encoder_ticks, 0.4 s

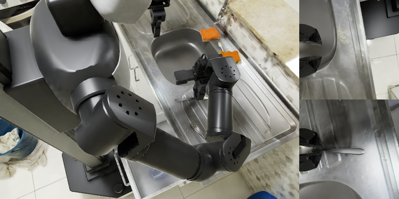R joints -53 -31 67 -95 35 -21 92, 403 -72 13, 1 0 -100, 22 97 1, 10. L joints -74 66 -80 -105 -19 -61 -85, 351 296 101, -2 10 -99, 20 98 9, 22. Camera 23 -383 819, 19 43 -89, 91 -40 0
1447,1697,2811,962,2442,1814,3095,10,1208,2803,1138,857,1830,1353,1082,22

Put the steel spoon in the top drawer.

1441,1608,2804,819,2348,1837,3129,0,1208,2803,1138,857,1830,1353,1082,23
